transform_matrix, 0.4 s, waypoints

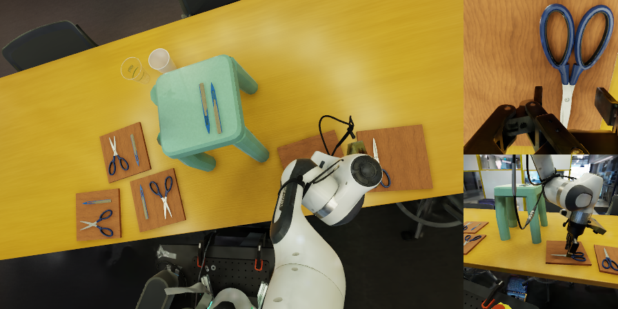R 474 -305 41, -3 15 -99, -96 -29 -2, 55. Camera 452 -196 965, 11 22 -97, 3 -98 -22
matrix: 0.292 -0.956 -0.028 0.474 -0.945 -0.293 0.145 -0.305 -0.147 -0.016 -0.989 0.041; gripper: 0.055

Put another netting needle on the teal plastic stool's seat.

matrix: 0.077 -0.997 -0.008 0.390 -0.989 -0.078 0.124 -0.166 -0.124 -0.001 -0.992 0.086; gripper: 0.071
